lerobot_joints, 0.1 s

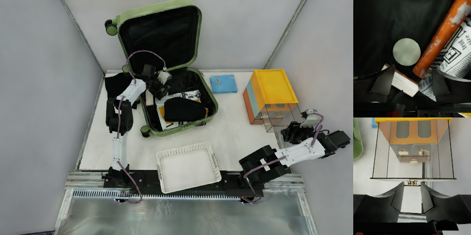R joints -71 69 59 -54 -56 -59, 198 -492 194, 86 5 -51, 5 -100 -2, 39. L joints -14 129 109 -38 16 31, 515 144 75, 42 -40 -82, -74 -67 -6, 83. Camera -161 2 956, 49 3 -87, 1 -100 -3
{"right_j1.pos": -71.3, "right_j2.pos": 68.6, "right_j3.pos": 58.6, "right_j4.pos": -54.2, "right_j5.pos": -55.7, "right_j6.pos": -58.6, "right_grip.pos": 46, "left_j1.pos": -14.1, "left_j2.pos": 128.8, "left_j3.pos": 109.1, "left_j4.pos": -38.4, "left_j5.pos": 16.2, "left_j6.pos": 30.8, "left_grip.pos": 99}

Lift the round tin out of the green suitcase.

{"right_j1.pos": -71.8, "right_j2.pos": 67.9, "right_j3.pos": 59.1, "right_j4.pos": -55.2, "right_j5.pos": -53.4, "right_j6.pos": -57.6, "right_grip.pos": 0, "left_j1.pos": -13.8, "left_j2.pos": 127.7, "left_j3.pos": 109.2, "left_j4.pos": -38.3, "left_j5.pos": 15.7, "left_j6.pos": 30.8, "left_grip.pos": 100}
